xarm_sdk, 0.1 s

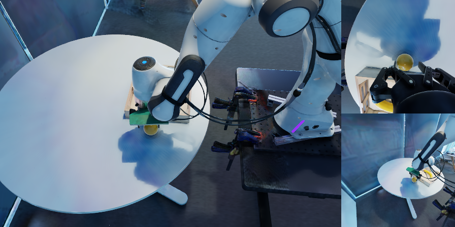R 570 64 39, 2 1 -100, 99 14 3, 73. Camera 416 628 906, 7 -59 -80, -99 -11 0
arm.set_servo_cartesian([569.8, 63.7, 38.9, 178.5, -0.4, 98.1])
arm.set_gripper_position(739)

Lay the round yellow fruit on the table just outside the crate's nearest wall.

arm.set_servo_cartesian([559.5, 62.7, 113.7, 179.7, -0.1, 98.2])
